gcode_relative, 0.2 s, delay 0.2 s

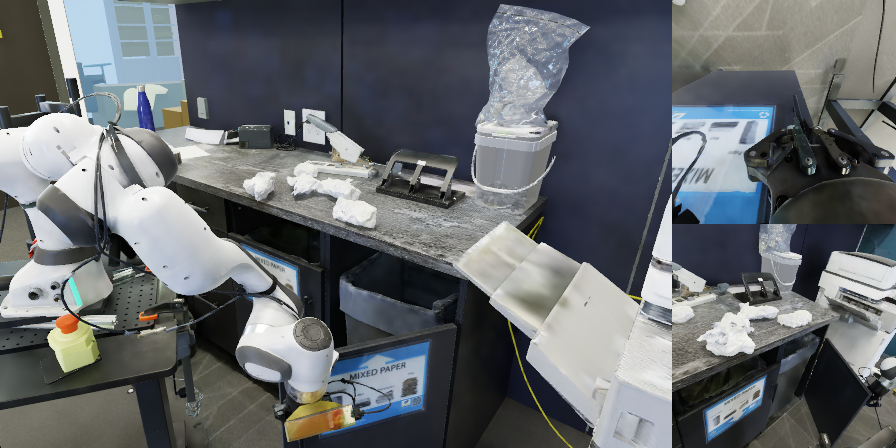R 456 -279 -317, -1 34 -94, -100 -3 0, 13. Camera 315 -1036 493, 26 88 -39, 96 -28 0

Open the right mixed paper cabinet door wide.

G91 G1 X-1.2 Y-2.1 Z0.1 A0.0 B0.2 C0.1 S54.1
